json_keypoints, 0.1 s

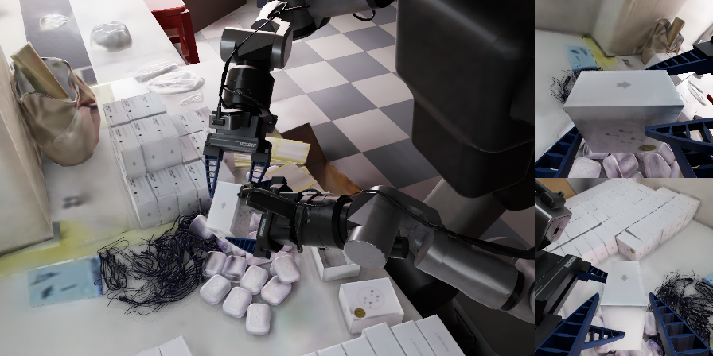R 445 -12 253, 39 65 -65, 82 -57 -9, 65. L 436 4 209, 65 -66 -38, -48 -74 48, 87. Camera 583 626 871, -23 -71 -67, -95 31 0
{"right": {"points": [398.0, -90.2, 331.7, 409.7, 12.1, 256.8, 479.4, -36.8, 249.5]}, "left": {"points": [358.2, 83.3, 254.3, 410.1, -35.9, 234.5, 461.5, 43.4, 183.4]}}

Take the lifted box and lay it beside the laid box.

{"right": {"points": [392.5, -98.2, 339.0, 404.0, 4.1, 263.9, 473.9, -45.0, 256.6]}, "left": {"points": [359.1, 84.3, 254.5, 412.2, -33.3, 233.8, 461.5, 43.1, 184.5]}}
